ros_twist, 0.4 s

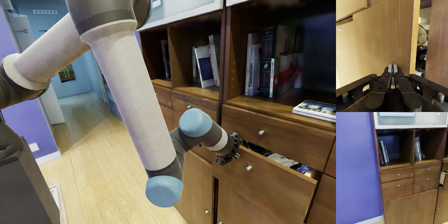R 667 -289 195, 70 0 -71, 71 0 70, 1. Camera 201 -578 587, 51 78 -37, 82 -57 -9

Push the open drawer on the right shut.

twist: {linear: {x: 0.058, y: 0.002, z: 0.000}, angular: {x: 0.00, y: 0.00, z: 0.00}}
gripper: {position: 0.000}
